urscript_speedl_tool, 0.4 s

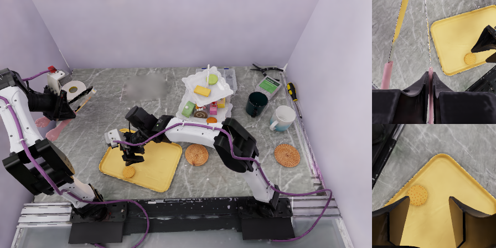R -220 829 367, -77 57 -30, -42 -9 90, 64. L -382 684 460, 51 72 48, 80 -18 -58, 5. Camera 941, 1 85 53, 100 -2 0

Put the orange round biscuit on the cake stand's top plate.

speedl(in_tool([-0.067, -0.007, 0.051, 0.08, -0.04, -0.02]), a=5) # right
rq_move(73) # right
speedl(in_tool([0.000, 0.000, 0.000, 0.00, 0.00, 0.00]), a=5) # left
rq_move(255) # left
